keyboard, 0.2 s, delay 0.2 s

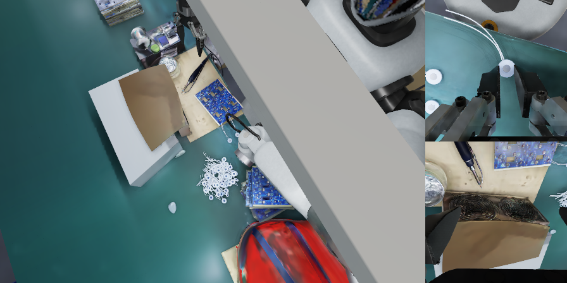R -72 694 483, 1 91 -42, 62 -33 -71, 97. L 164 886 194, 18 97 19, 72 0 -70, 17. Camera 912, 0 97 24, 100 0 0

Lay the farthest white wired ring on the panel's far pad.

L> a8 r7 w21 i2 q6 x17
